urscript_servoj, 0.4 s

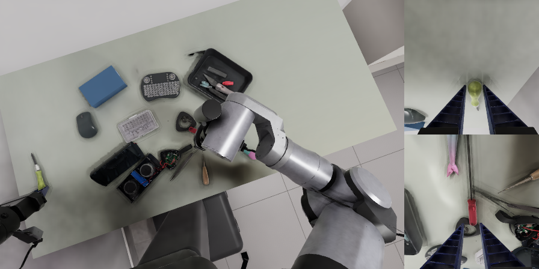R joints -14 -50 21 -125 -48 87 88, 294 -216 56, 11 11 -99, -71 71 0, 29. L joints 11 20 16 -121 28 83 -84, 285 357 14, 31 0 -95, 0 100 0, 31. Camera 214 -191 702, 11 -4 -99, -33 -94 0
servoj([-0.2363, -0.8678, 0.3635, -2.1740, -0.8331, 1.5243, 1.5358]) # right
rq_move(185) # right
servoj([0.1987, 0.3440, 0.2726, -2.1144, 0.4872, 1.4569, -1.4728]) # left
rq_move(178) # left

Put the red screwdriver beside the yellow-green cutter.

servoj([-0.2170, -0.8615, 0.3800, -2.1460, -0.8123, 1.4854, 1.5064]) # right
rq_move(184) # right
servoj([0.1931, 0.3629, 0.2908, -2.1592, 0.5105, 1.5079, -1.4963]) # left
rq_move(179) # left
